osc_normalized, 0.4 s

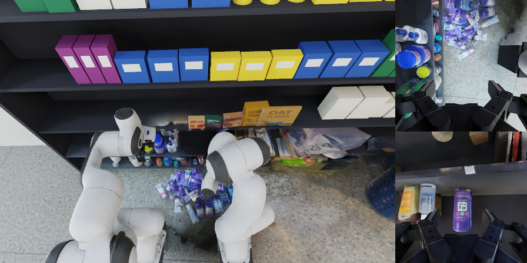R 454 -165 79, 89 -23 -39, 24 97 -1, 68. L 334 231 319, 2 -2 -100, -100 -3 -2, 85. Camera -165 -40 1250, 56 0 -83, -1 -100 0

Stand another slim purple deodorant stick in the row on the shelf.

[-0.262, -0.123, -0.108, 0.010, 0.252, -0.034, -0.60, 0.000, 0.000, 0.000, 0.000, 0.000, 0.000, -1.00]
